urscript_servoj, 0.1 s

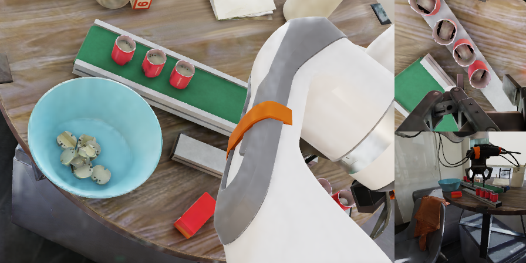R joints -13 21 -27 -87 11 107 -70, 545 -378 72, 0 0 -100, -49 87 0, 55. Camera 298 0 711, 40 -34 -85, -14 -94 31
servoj([-0.2269, 0.3651, -0.4657, -1.5238, 0.1874, 1.8632, -1.2156])
rq_move(98)

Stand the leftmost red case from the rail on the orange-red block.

servoj([-0.2270, 0.3742, -0.4639, -1.5384, 0.1928, 1.8849, -1.2167])
rq_move(99)
